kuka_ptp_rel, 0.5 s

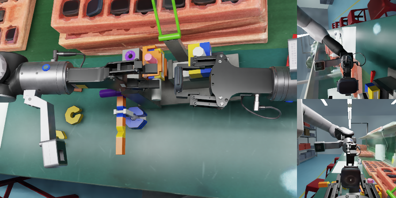R joints 38 61 -87 -88 82 -48 69, 286 -83 227, -4 97 26, 100 4 -2, 41. L joints -64 64 97 -118 35 -25 7, 289 -27 245, 7 -96 -26, -2 26 -97, 66. Camera 149 -197 696, 21 34 -92, 8 -94 -34

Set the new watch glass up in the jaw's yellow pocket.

R: PTP_REL {A1 -0.17, A2 0.16, A3 0.12, A4 -0.14, A5 -0.15, A6 0.09, A7 -0.10}
R: GRIP(0.0)
L: GRIP(66.2)
